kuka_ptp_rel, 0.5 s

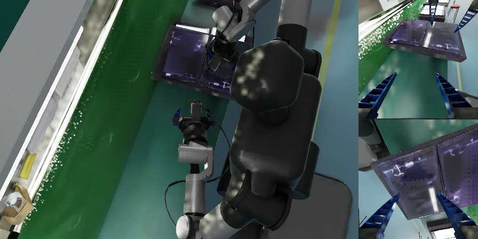R joints -32 -103 62 -127 109 -52 61, 208 -396 126, 1 -3 -100, 96 -27 1, 101. L joints -28 29 -65 -108 -157 -34 -94, 262 -151 107, 25 -79 -55, -95 -30 -1, 102. Camera 128 462 1561, 11 -36 -93, -95 -30 0

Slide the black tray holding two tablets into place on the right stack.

R: PTP_REL {A1 -3.27, A2 5.59, A3 -1.07, A4 -0.99, A5 2.56, A6 -7.08, A7 1.33}
R: GRIP(102.2)
L: PTP_REL {A1 0.28, A2 2.92, A3 0.37, A4 -2.87, A5 1.12, A6 -0.69, A7 -0.34}
L: GRIP(102.2)
